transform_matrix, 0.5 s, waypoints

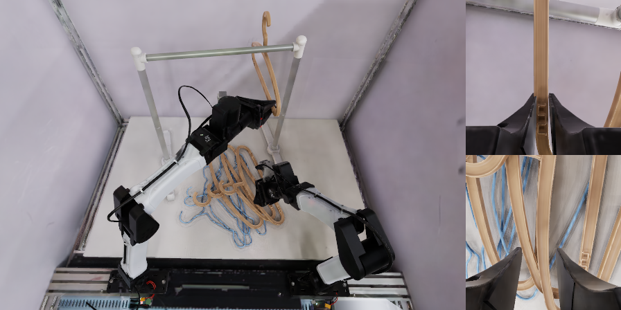R 294 -116 71, 38 53 -76, 52 -80 -29, 36. L 432 -120 438, 80 -59 -10, 16 4 99, 12. Camera -116 -4 958, 57 0 -82, 1 -100 1
right matrix: 0.764 0.518 0.385 0.294 0.281 -0.803 0.525 -0.116 0.582 -0.293 -0.759 0.071; gripper: 0.036
left matrix: 0.581 0.156 0.799 0.432 0.804 0.041 -0.593 -0.120 -0.125 0.987 -0.102 0.438; gripper: 0.012

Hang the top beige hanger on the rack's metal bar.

right matrix: 0.764 0.518 0.384 0.311 0.281 -0.803 0.525 -0.101 0.580 -0.293 -0.760 0.044; gripper: 0.037
left matrix: 0.562 0.033 0.826 0.441 0.826 0.019 -0.563 -0.126 -0.034 0.999 -0.016 0.405; gripper: 0.000
